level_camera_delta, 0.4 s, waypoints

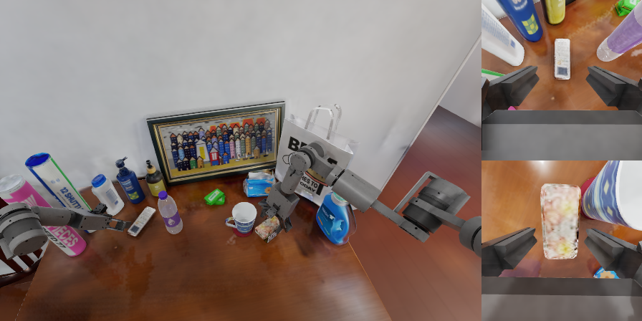R 112 789 480, -15 99 4, -64 -13 75, 72. L -450 736 459, 18 86 48, 94 -1 -34, 73. Base. Camera 860, 0 69 73, 100 1 0

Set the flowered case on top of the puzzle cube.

R504457495500499500502 L500500500500500500502 B500500500
